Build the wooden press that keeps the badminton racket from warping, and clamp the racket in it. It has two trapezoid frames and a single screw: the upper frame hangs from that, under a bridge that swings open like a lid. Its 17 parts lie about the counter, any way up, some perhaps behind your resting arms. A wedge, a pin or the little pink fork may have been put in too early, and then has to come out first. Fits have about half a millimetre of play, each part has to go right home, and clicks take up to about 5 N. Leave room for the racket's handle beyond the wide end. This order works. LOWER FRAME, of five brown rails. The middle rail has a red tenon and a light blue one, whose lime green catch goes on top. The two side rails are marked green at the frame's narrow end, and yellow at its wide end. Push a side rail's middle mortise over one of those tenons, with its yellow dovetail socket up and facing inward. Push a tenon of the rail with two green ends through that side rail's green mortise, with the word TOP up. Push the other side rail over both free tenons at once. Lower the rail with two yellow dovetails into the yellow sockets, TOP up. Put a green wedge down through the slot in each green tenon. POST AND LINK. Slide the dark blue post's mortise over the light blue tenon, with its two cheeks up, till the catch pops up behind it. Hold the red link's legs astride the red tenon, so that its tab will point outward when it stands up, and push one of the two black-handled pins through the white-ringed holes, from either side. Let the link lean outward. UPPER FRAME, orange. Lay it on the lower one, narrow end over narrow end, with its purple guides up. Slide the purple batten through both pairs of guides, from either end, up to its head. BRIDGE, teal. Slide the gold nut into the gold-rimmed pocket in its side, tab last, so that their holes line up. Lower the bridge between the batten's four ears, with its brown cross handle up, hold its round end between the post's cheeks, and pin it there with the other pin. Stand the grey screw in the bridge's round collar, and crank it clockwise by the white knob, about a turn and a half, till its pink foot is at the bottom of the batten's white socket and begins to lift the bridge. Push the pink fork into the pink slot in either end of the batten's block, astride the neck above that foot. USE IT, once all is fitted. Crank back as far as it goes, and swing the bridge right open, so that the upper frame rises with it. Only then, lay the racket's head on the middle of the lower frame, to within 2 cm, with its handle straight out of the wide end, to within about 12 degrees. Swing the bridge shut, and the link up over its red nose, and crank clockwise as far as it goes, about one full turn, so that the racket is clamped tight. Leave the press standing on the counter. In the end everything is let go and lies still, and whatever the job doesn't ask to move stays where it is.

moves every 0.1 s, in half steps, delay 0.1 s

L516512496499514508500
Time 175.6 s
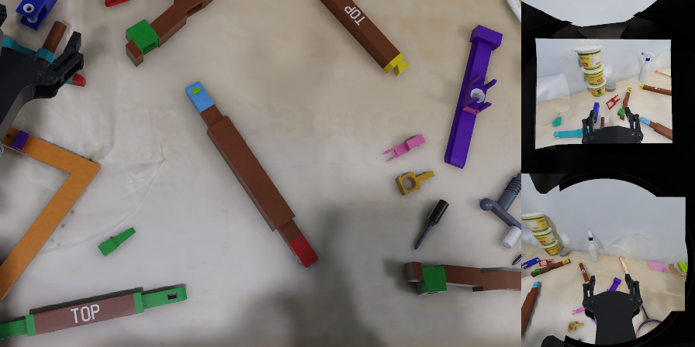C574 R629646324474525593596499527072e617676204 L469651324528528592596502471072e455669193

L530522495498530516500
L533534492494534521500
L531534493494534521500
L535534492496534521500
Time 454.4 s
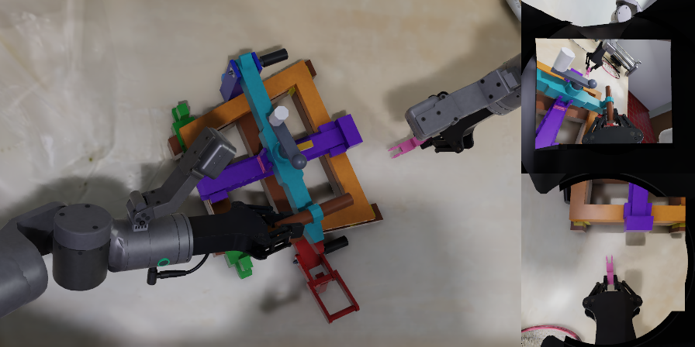C574 R596701315475596487456501590014e645599263 L545682278595525517529432433017e426619232

R425428498500502504490
R419440499498502504490
R421472496498502504490
R423496498499502506490
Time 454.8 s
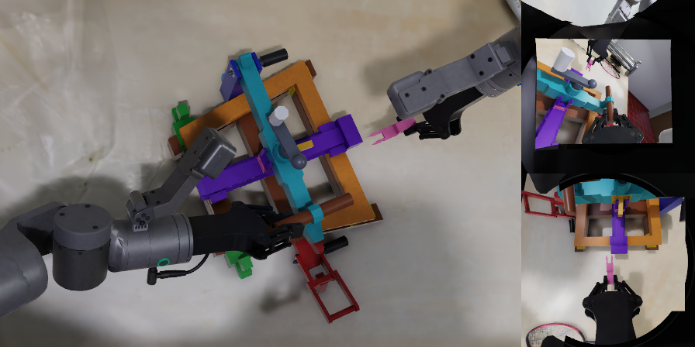C574 R582688315472595487458500591014e643593264 L545682278595525517529432433017e426619232

R441508494
R449516495498502502490
R451522495
R455524493498502502490
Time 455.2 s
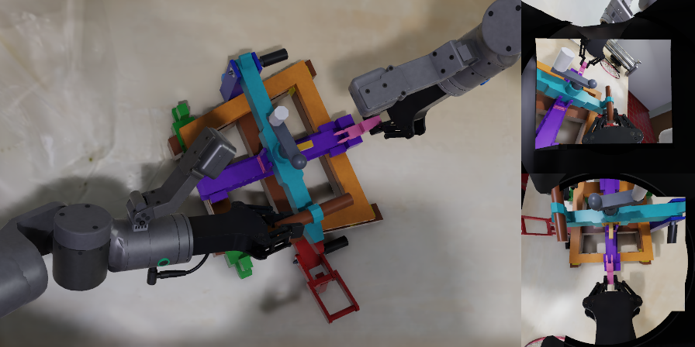C574 R570689314470594486459500591014e638595267 L545682278595525517529432433017e426619232

R465518494
R473516495
R477514492
R481512494
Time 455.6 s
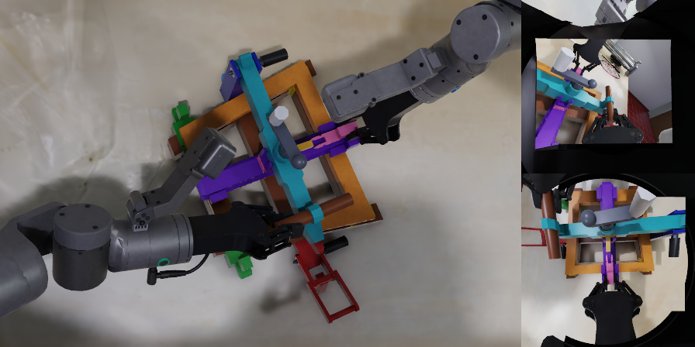C574 R564693313469594486460500592014e634597269 L545682278595525517529432433017e426619232

R483508494
R485508496
R487508493
R487510491
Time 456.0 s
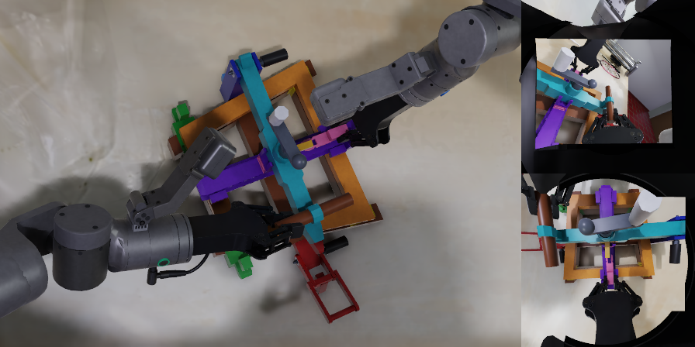C574 R561694312469594486460500592014e633598270 L545682278595525517529432433017e426619232

R487512491
R492508497
R496504498
hold
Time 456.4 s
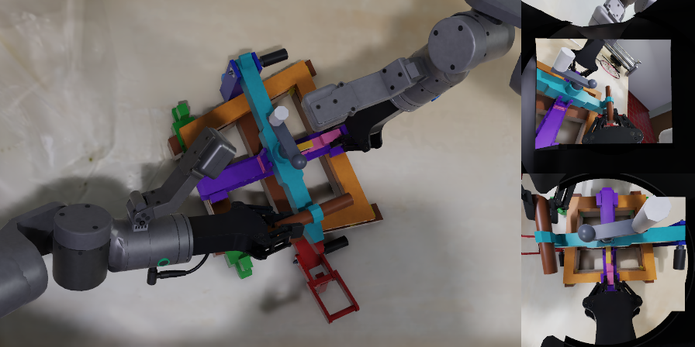C574 R559696311469594486459500591014e632599270 L545682278595525517529432433017e426619232

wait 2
R496500498500502502490
R492500497498502504490
R487500493
R483500494
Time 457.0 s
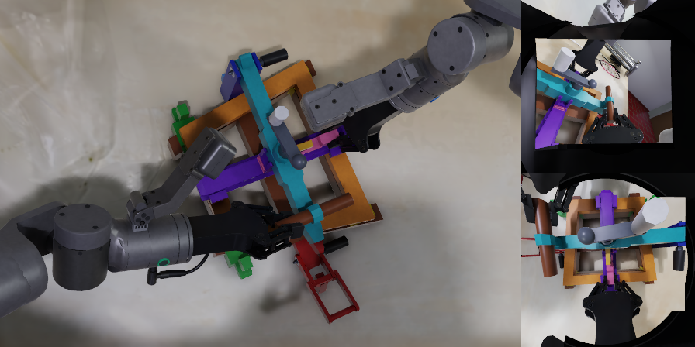C574 R558696311468594486460500592014e632599270 L545682278595525517529432433017e426619232

R481500492
R481500490
R487500493
R487500495
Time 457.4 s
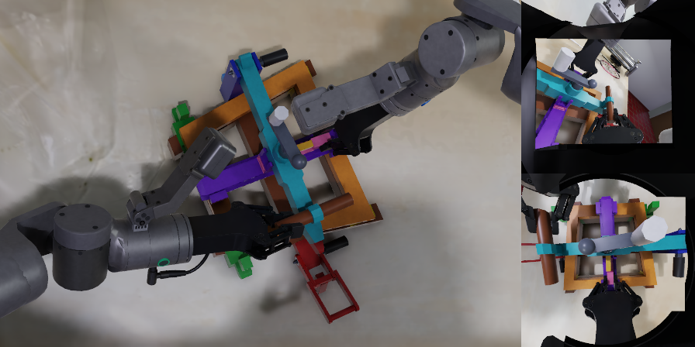C574 R555696309467593486460500592014e631599271 L545682278595525517529432433017e426619232

R487500495
R487498495
R487498495
R485500494
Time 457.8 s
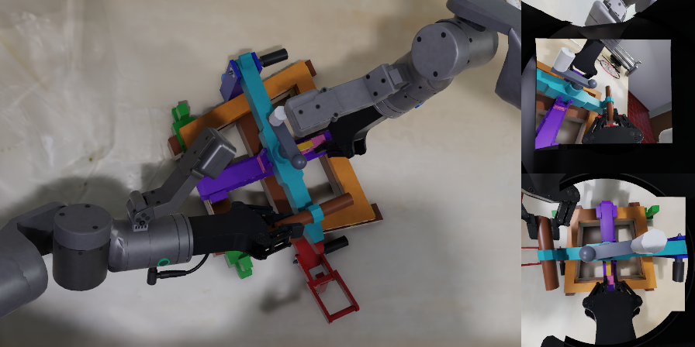C574 R554696309467593486460500592014e630599271 L545682278595525517529432433017e426619232

R485500494
R489500495
R496500498
hold
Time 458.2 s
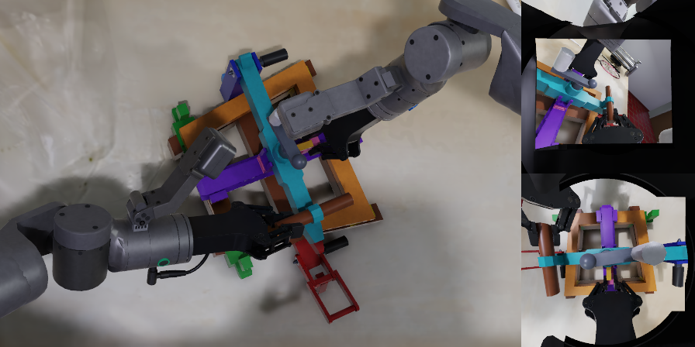C574 R552696308467593486460500592014e629599271 L545682278595525517529432433017e426619232

hold
R498500498500500500514
R498500498500500500507
R498500500500500500505
hold
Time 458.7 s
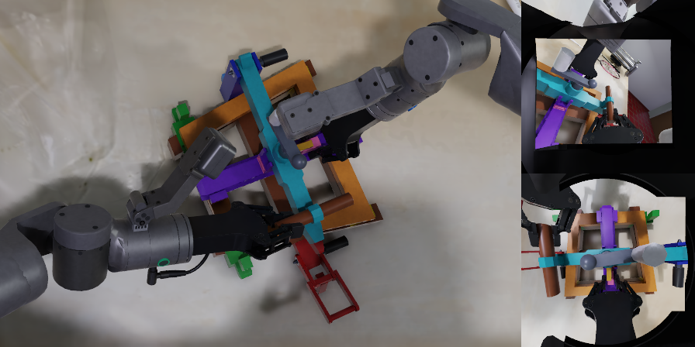C574 R551696308467593486460500592022e629600271 L545682278595525517529432433017e426619232

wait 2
R502498500495500513500
R504498502490500523500
R511502505487502528500
R508502503487502528500
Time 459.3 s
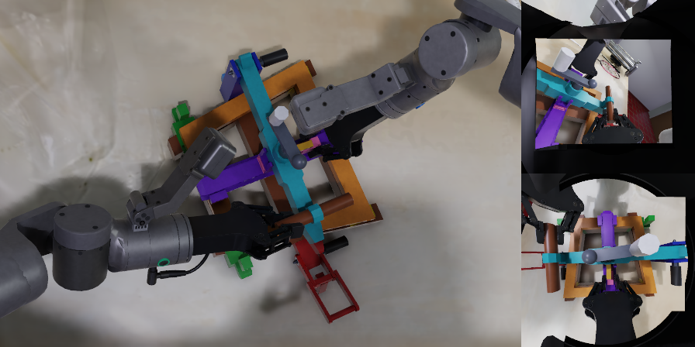C574 R551695308457589482460500592021e632602270 L545682278595525517529432433017e426619232

R510502503487502528500
R510500503487500528500
R508502503494500515485
R504504504498502502485
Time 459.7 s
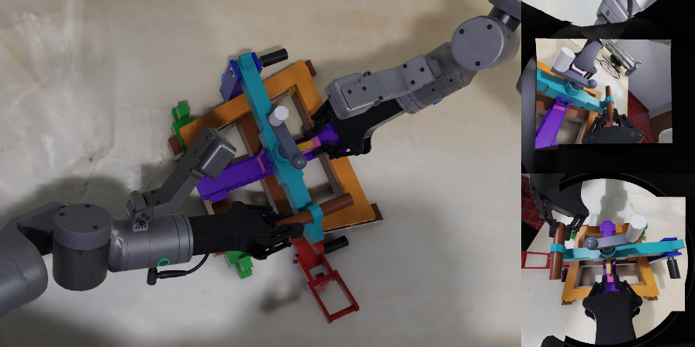C574 R552695308442577474460500592018e635609269 L545682278595525517529432433017e426619232

R500500500500500500491
R500500500500500500493
R500500500500500500493
R500500500500500500493
R496500498
R489500495
R490500497
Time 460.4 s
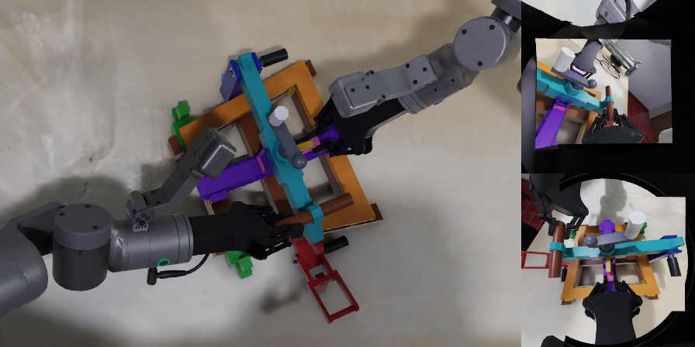C574 R552695308441577474460500592014e636610269 L545682278595525517529432433017e426619232

R487500495
R487500495
R487500495
R487500495
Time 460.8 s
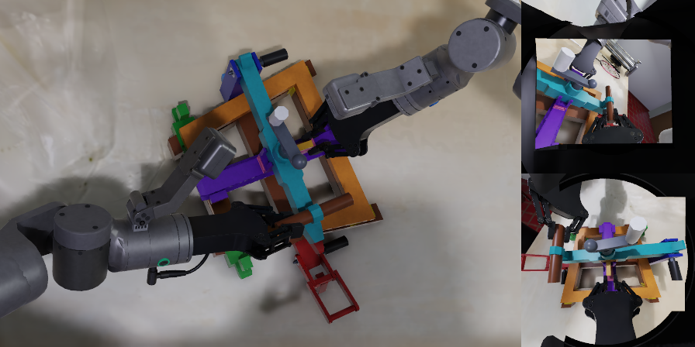C574 R550695307441577474460500592014e635610269 L545682278595525517529432433017e426619232

R487500495
R489500495
R494500497
R494500499
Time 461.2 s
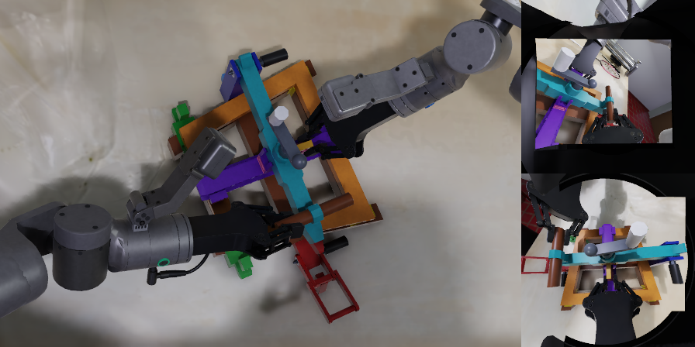C574 R549695307441577474460500592014e635610269 L545682278595525517529432433017e426619232

R494500499
R494500497
R494500497
R494500499
R494500499
R494500499
R494500497
R494500497
R494500499
R494500499
R494500499
R496500498500500500515
R500500500500500500515
R500500500500500500512
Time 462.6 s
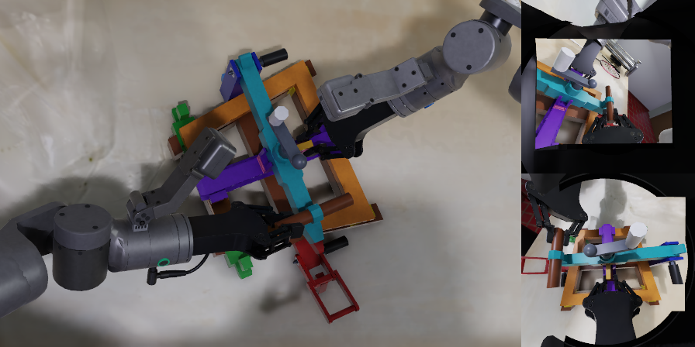C574 R549695307441577474460500592021e635610269 L545682278595525517529432433017e426619232

hold
R519480508
R536458516
R524430522502500502500
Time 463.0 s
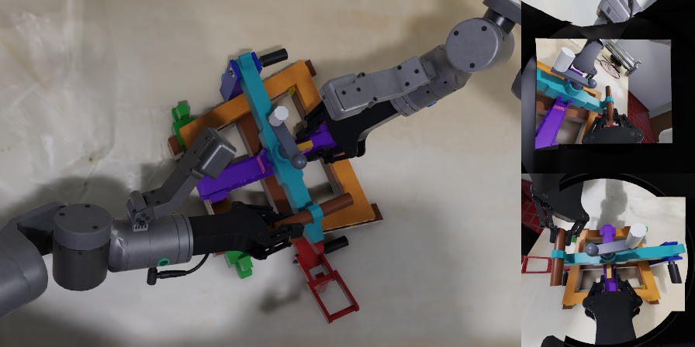C574 R551693307441577474460501592027e635608269 L545682278595525517529432433017e426619232

R504414518503500506500
R465406510505500510500
R440410504505500510500
R423410498505498512506
